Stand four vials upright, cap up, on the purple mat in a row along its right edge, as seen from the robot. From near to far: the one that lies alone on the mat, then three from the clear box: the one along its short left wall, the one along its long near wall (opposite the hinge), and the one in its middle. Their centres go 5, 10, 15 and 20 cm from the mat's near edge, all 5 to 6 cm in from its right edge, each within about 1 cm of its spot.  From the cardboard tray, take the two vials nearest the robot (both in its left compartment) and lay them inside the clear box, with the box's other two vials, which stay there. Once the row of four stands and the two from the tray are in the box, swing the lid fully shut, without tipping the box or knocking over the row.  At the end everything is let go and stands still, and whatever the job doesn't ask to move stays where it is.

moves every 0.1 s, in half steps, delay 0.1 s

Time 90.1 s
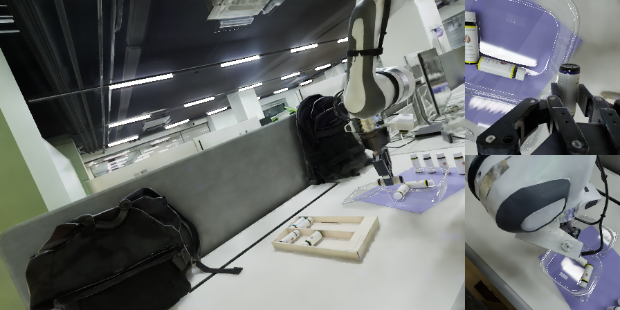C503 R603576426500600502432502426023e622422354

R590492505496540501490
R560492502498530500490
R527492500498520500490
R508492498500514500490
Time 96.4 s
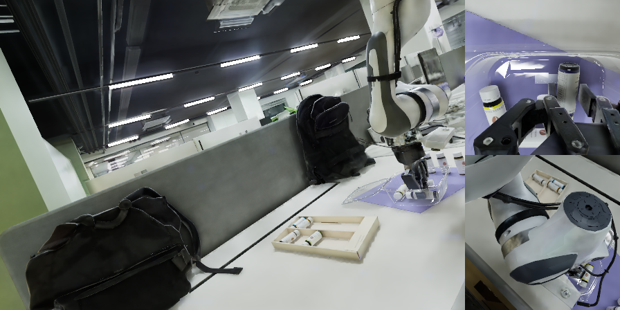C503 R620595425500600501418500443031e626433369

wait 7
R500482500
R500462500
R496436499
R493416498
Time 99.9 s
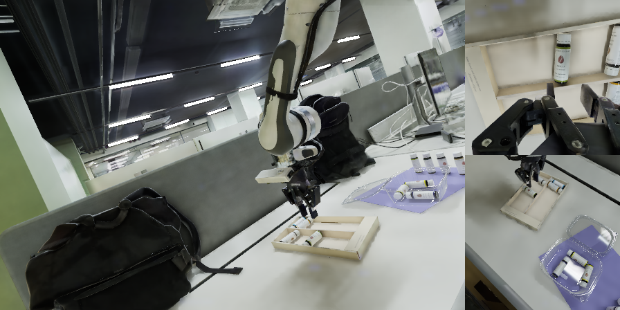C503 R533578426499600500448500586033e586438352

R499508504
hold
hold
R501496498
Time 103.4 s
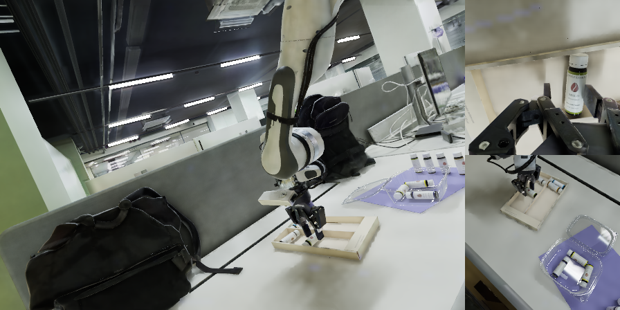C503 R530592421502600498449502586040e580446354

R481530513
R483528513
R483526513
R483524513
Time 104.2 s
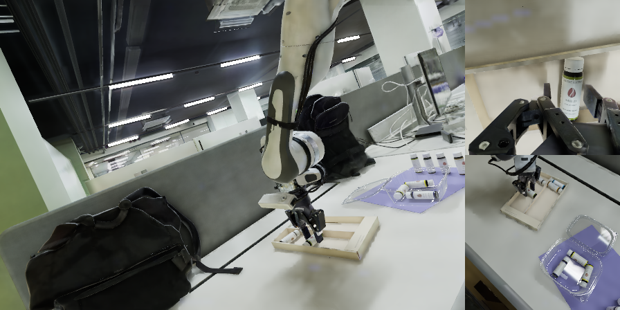C503 R528595422501600500449501586040e578448355

R493508506
R497500503
R498496500
R501494498
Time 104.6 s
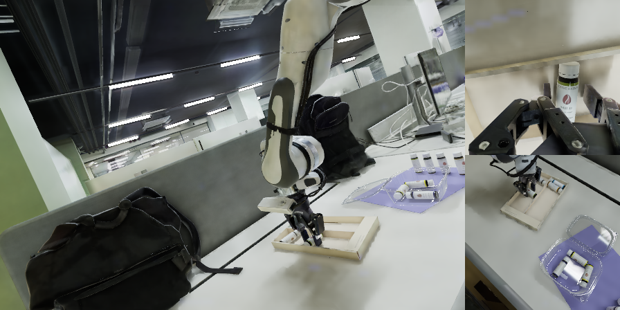C503 R527597423501600501449500586040e577451356

R503496497
R503496497
R503496497
R503496497
R503496497
R503496497
R503496497
R503496497
R503496497
R503496497
R503496497
R503496497
R503498497
R503498497
hold
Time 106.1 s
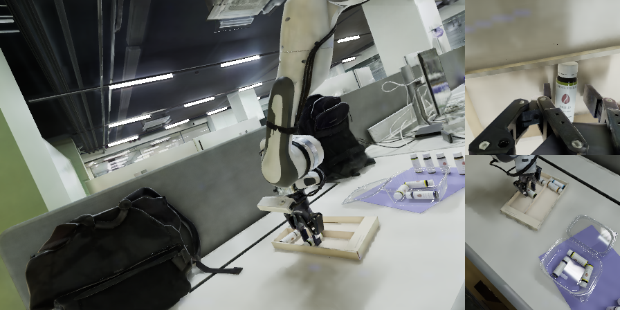C503 R527596423500600501449500586040e578450356

hold
hold
hold
hold
R500500500500500500460
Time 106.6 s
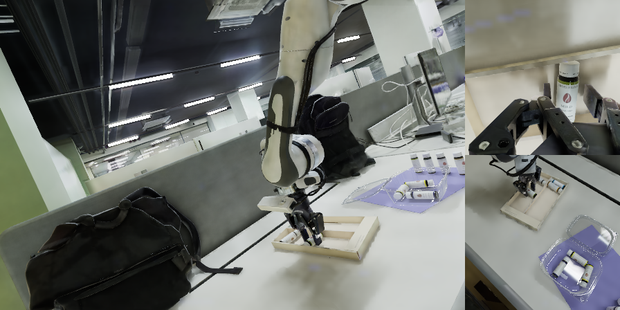C503 R527596423500600500449500586040e578450355

R500500500500500500460
R500500500500500500463
R500500500500500500472
R500500500500500500477
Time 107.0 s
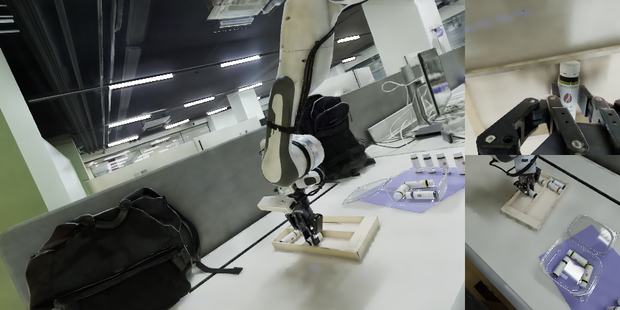C503 R527596423500600500449500586023e578450355

R500500500500500500478
R500500500500500500478
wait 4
R500478500
R500454500
R529420501498504500490
R558392502500506498490
R608394504500530498490
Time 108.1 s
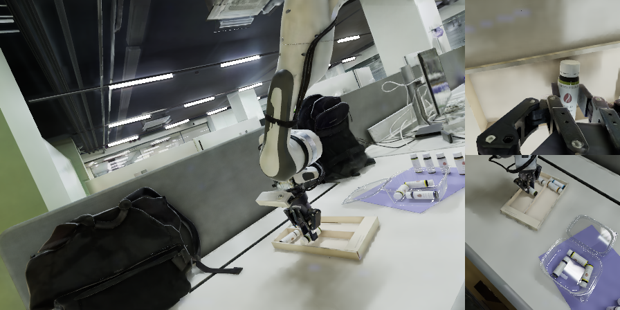C503 R528591424500600500450500587023e580446354

R647406503500550498490
R673432500500568498490
R680452497498578500490
R680466497500582502490
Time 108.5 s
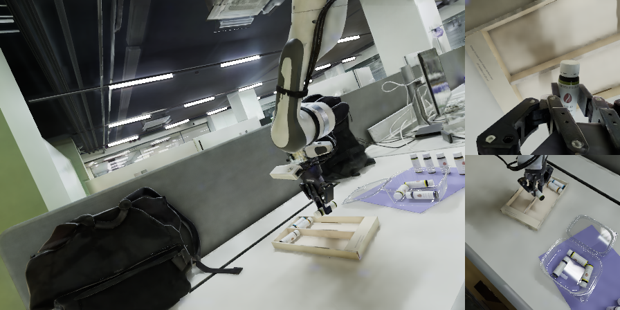C503 R549578426502600500473501596023e589434350

R676472502502584501490
R671478509505584503490
R668480514507584502490
R667484518507584502490
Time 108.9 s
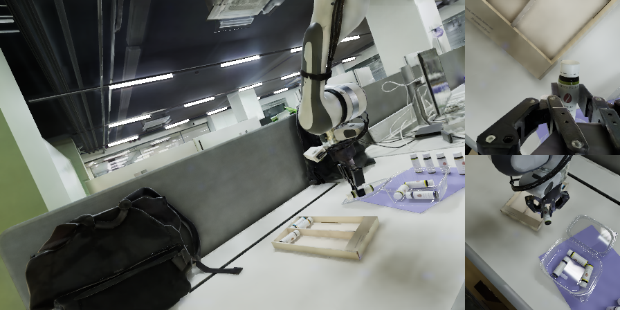C503 R578576426502600497516503599023e598428349

R666486521508584500490
R667490525508582500490
R665492527508580500490
R650496531508572500490
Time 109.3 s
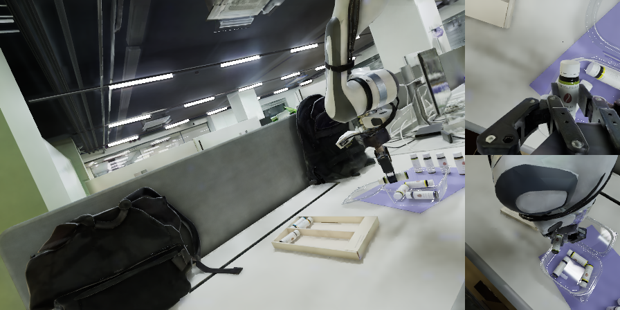C503 R606576427501600496556503582023e605425351

R636496532510562500490
R599498533510544498490
R570500532510532498490
R534500531507518496490
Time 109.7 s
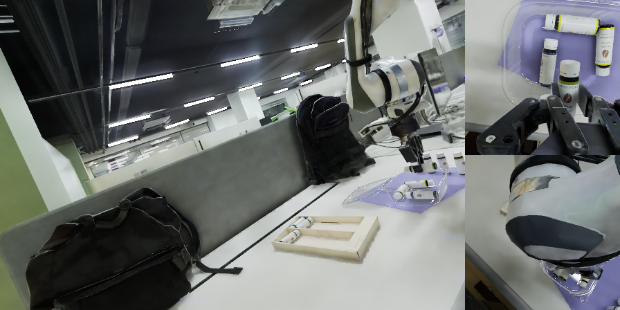C503 R626576427498600496579504562023e610425353

R516500531507510496490
R508500531507504494490
R505500530507502494490
R506500532507502494490
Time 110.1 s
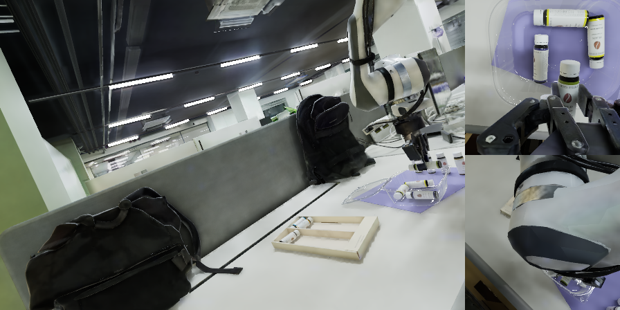C503 R629576427498600496582504557023e611425354

R506500532507502494490
R505500530507500494490
R503500522505500497490
R501500514
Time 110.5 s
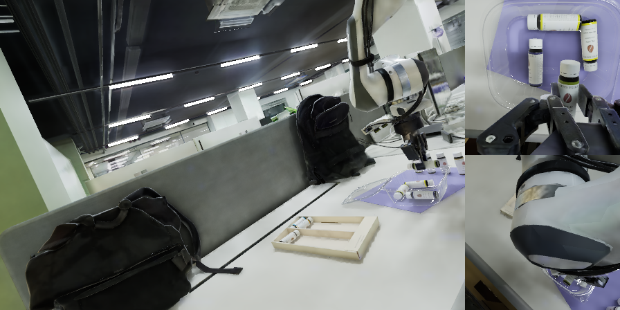C503 R629576430499600498582501557023e611425355

R501500506
hold
hold
hold
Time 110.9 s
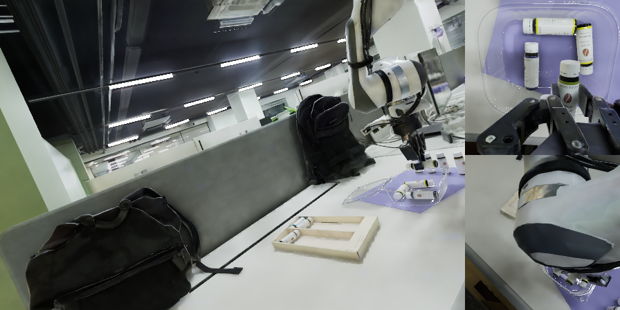C503 R630576431500600499582500557023e610426355

hold
R497518503498498500490
R494538508
R492566510498496499490
R495586514497494497490
R502588510497494497490
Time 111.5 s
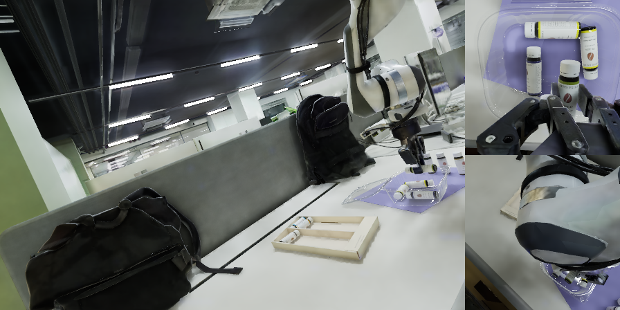C503 R628580432500600499583500556023e608429358

R506582507497494497490
R506564507
R506548507
R504532507
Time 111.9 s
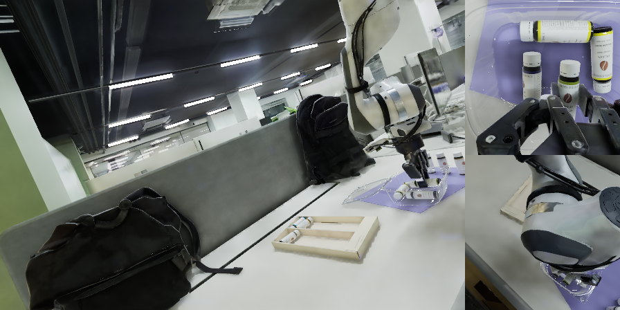C503 R628591432503600498583499556023e605436365

R501522506
R501514504499496504490
R500512502499496504490
R500508502499496504490
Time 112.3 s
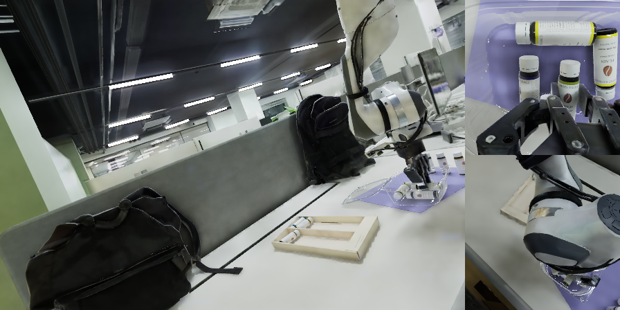C503 R628594432503600498583499556023e604439367

R500506500
R500506500
R498504500499496504490
R498504500499496504490
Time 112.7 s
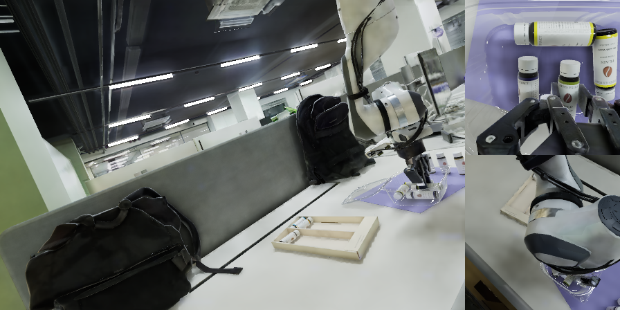C503 R628595432503600498583499556023e604439368

hold
hold
hold
hold
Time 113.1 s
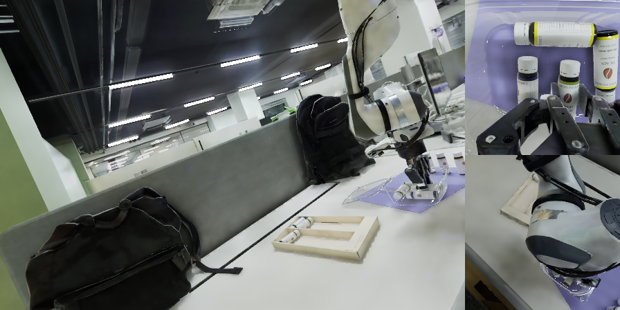C503 R629595433501600498582500557023e605439368

hold
hold
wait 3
R500500498500500500514
R500500498500500500510
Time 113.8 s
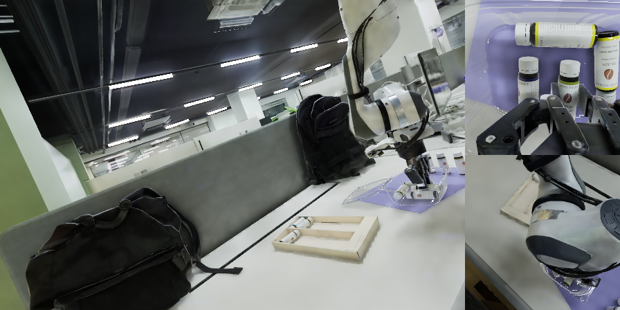C503 R628595433501600498582500558023e606439369

R500500498500500500510
hold
hold
hold
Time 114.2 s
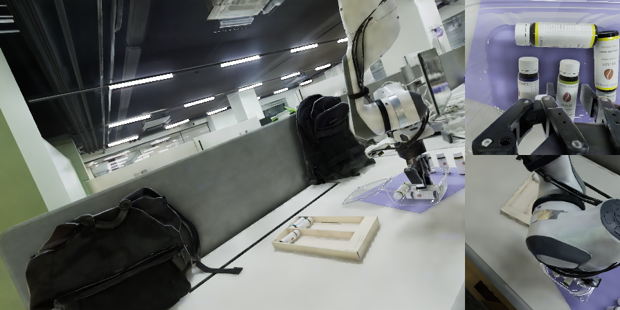C503 R628595433501600498582500558033e606439368

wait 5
R501478498
R501456498
R498432499500476500500
R490412494498452500500
R475410490497418503500
R466416486497396503500
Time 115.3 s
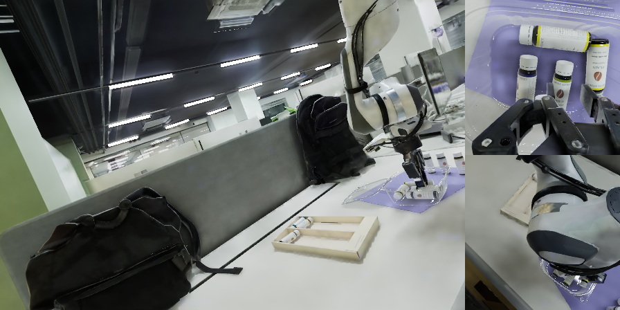C503 R628589435502600499572499569033e606436365

R457432484495382503500
R453444483495374503500
R447456484494372499500
R445464487495370495500
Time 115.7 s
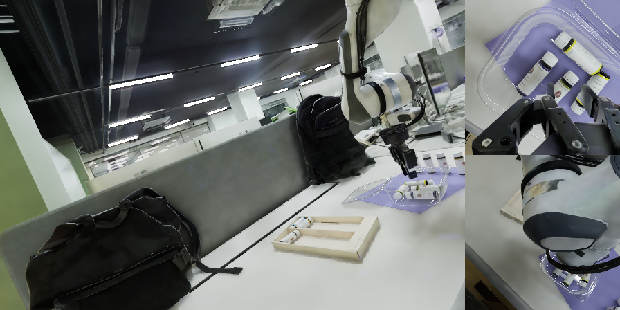C503 R621580435502600499521501598033e609429359

R446470489491372490500
R448474490490372484500
R449476492486374479500
R448480496486376475500
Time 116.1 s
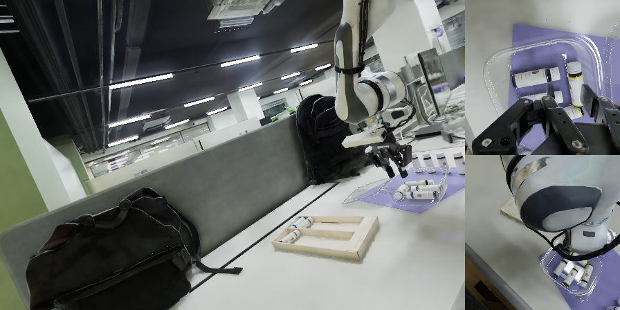C503 R611578435508600499456504590033e609427357

R447482501481378472500
R448486505478380468500
R453492510473380465500
R456498513471382464500
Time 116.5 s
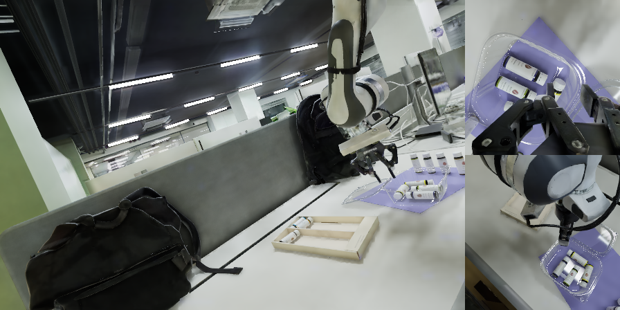C503 R601575433520598499413519545033e605427355

R459506518464384462500
R462512520461386458500
R463516524456390457500
R461518526454392456500
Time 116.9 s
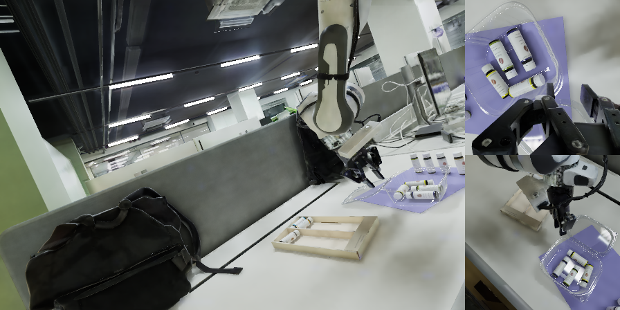C503 R593575433536593499408535484033e600431355

R464522529448394455500
R465524531445396454500
R469530534441400453500
R471534534437404454500
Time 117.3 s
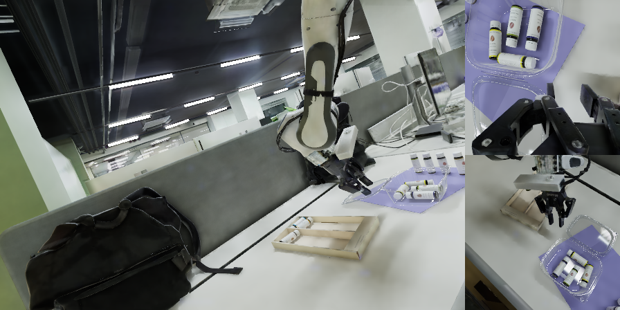C503 R586578432553585499440537429033e592438359

R478542534433408453500
R482550537431412453500
R495556536447432462500
R503560536462452470500
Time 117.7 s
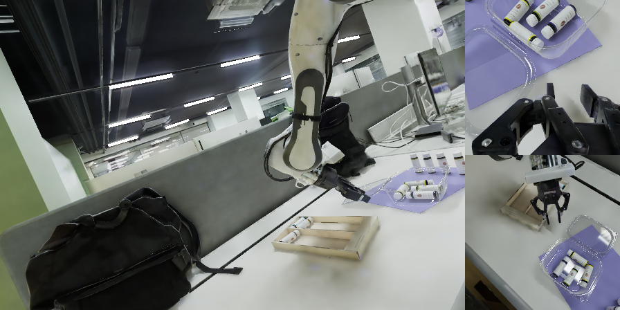C503 R581583433569572499485512402033e585450363

R511550534481472480500
R514538534492484485500
R512524530501490489500
R511514528504494491500
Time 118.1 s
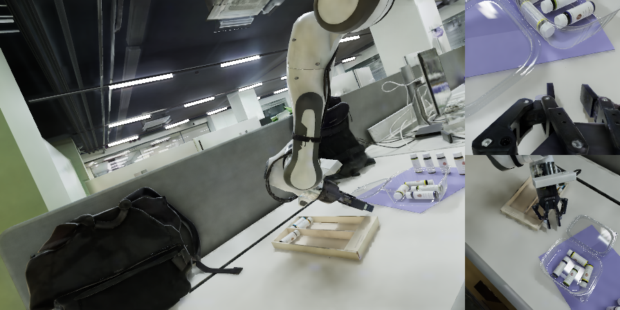C503 R581592434574567499500499400033e581460367

R513506528506496492500
R513502526506496492500
R513500526506496492500
R512500524506496492500
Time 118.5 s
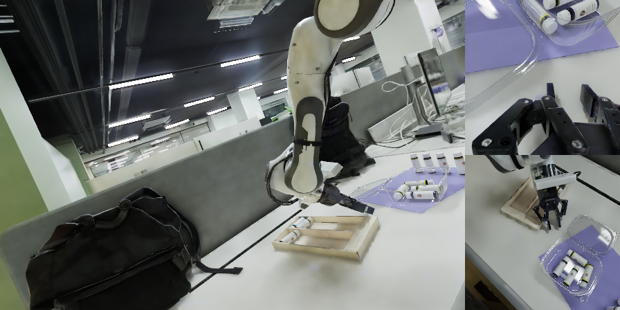C503 R581593434574567500501498400033e581462367

R512498524506496492500
R514498523506496492500
R514498523506496492500
R514498523506496492500
R511500518505498495500
R507500513
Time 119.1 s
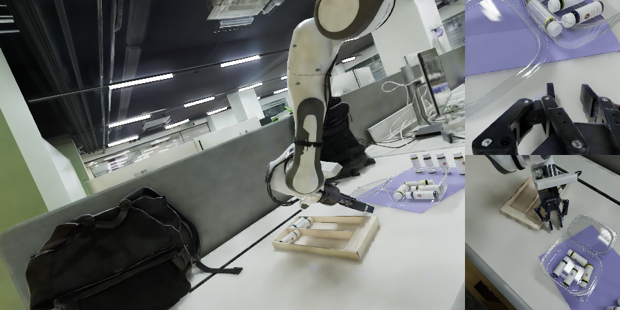C503 R582593436576565501503499400033e581463368

R501500506
hold
hold
hold
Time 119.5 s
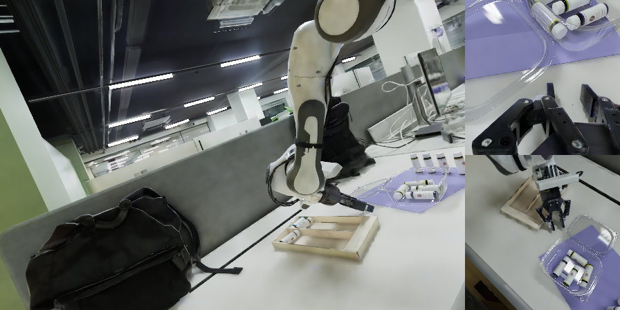C503 R583593437576564502503500400033e581464368

hold
hold
hold
hold
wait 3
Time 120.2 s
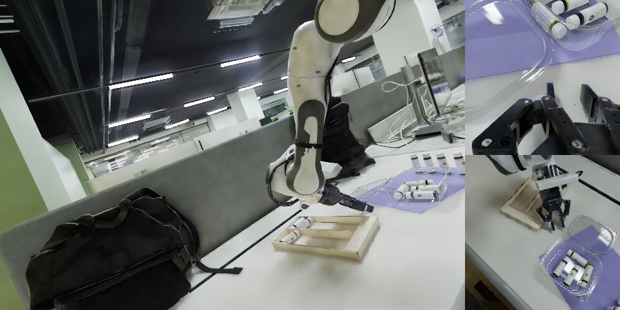C503 R583593437576564502503501400033e581464368

hold
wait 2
R513502501500500498513
R524504504501500496513
R531504509501500494510
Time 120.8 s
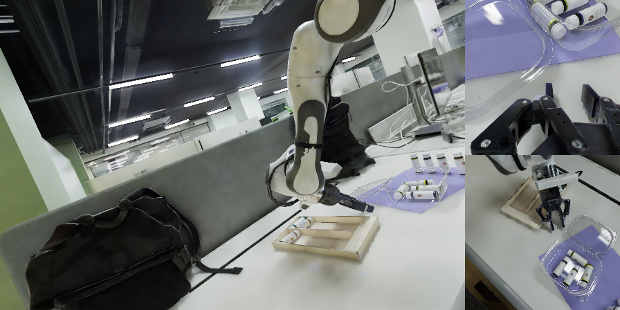C503 R583593437577564502503500400040e581464368

R536506514
R536506514
R532506515
R522496515
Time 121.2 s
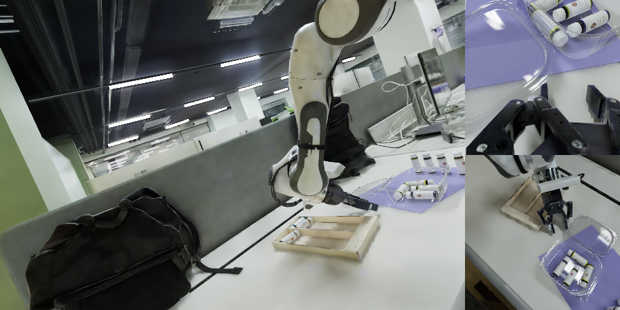C503 R587593438579562502502501400046e581464369

R512486516
R502468518499498504500
R495450520499498506500
R495430522499488511500
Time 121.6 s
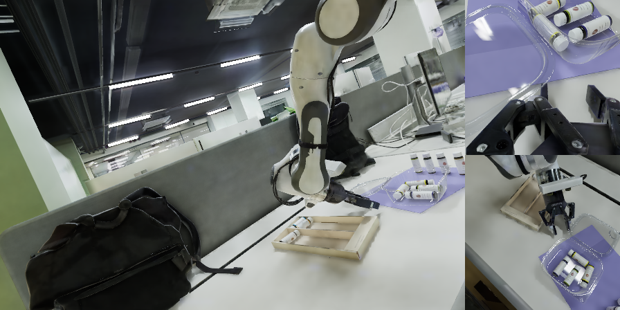C503 R588592440579562502502502400046e581463369

R500416518495478514500
R514410507494458516500
R523410494490444519500
R537414474489434521500
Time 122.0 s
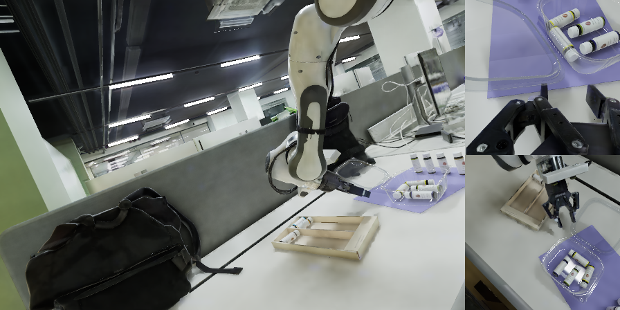C503 R587582444576564512514503401046e584454366

R545416456485430524500
R551426440482430527500
R554434427480432528500
R552458417478434526500
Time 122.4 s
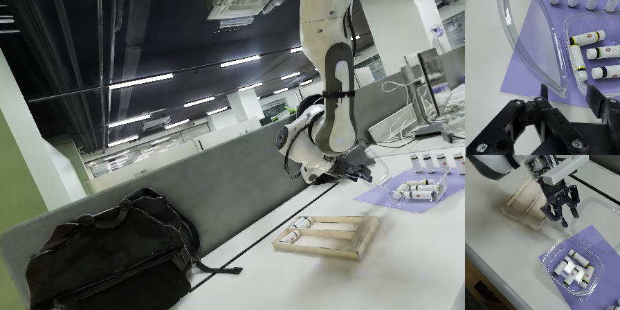C503 R591572444563570533546502411046e594436357

R546480410478438526500
R534506413477444522500
R524522422478450520500
R510530440482460517500
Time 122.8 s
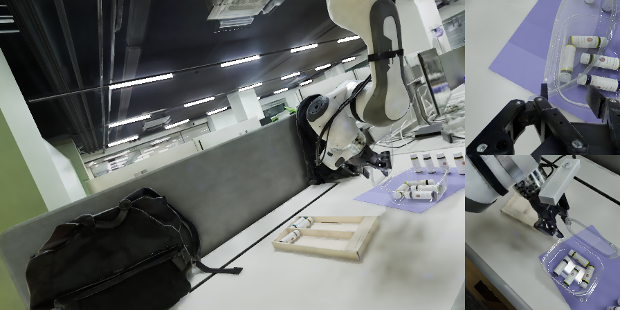C503 R598571434544579543570500428046e605425350

R502534456485466514500
R492530469490478511500
R486528475494486510500
R481528480496492507500
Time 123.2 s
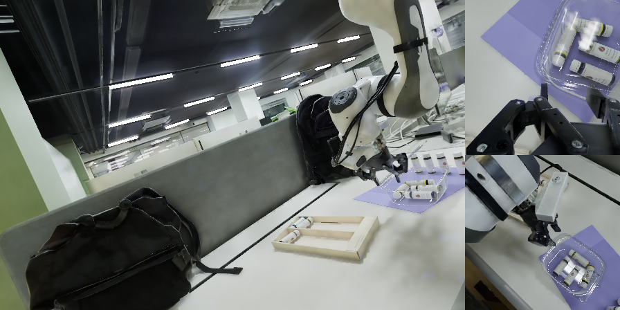C503 R599576427533583544581499441046e607424350

R477528483498496507500
R473524482498498507500
R467520481498498507500
R462492480499498504500
